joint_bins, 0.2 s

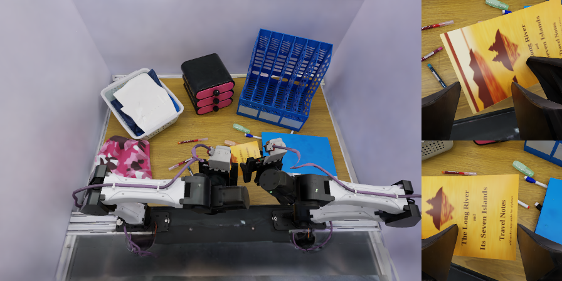R joints 81 45 44 -35 54 39, 156 -107 222, 87 34 -35, 31 -94 -14, 75. L joints -92 82 74 -59 -60 -71, 123 2 225, 86 -23 -46, -19 -97 11, 66. Camera -164 42 953, 48 -1 -87, -1 -100 0

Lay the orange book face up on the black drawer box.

84 142 130 152 85 109 224 155 120 117 167 142 169 195
